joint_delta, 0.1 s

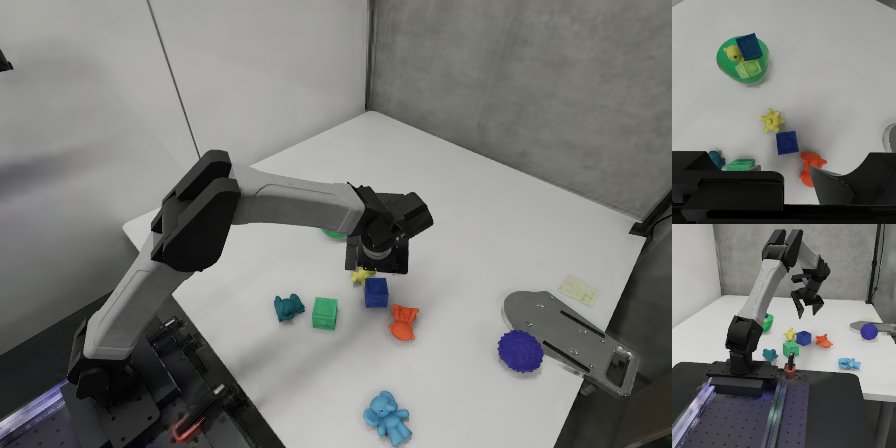R joints -23 135 108 -43 -28 -56, 492 -156 160, 47 31 -82, 60 -80 4, 74. Camera 108 -412 731, 52 51 -69, 70 -71 0

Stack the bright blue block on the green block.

R492565548460490454500
